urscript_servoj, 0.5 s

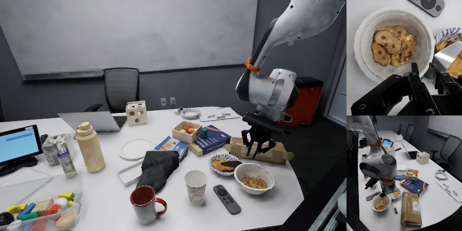R joints -6 8 8 -159 66 164 10, 351 3 134, 8 27 -96, 96 25 15, 22. Camera 13 590 615, 76 -49 -42, -57 -82 -7
servoj([-0.0996, 0.1327, 0.1315, -2.7823, 1.1519, 2.8544, 0.1784])
rq_move(191)

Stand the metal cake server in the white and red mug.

servoj([-0.3802, 0.3120, -0.0260, -2.7445, 1.8018, 2.6200, -0.2488])
rq_move(190)
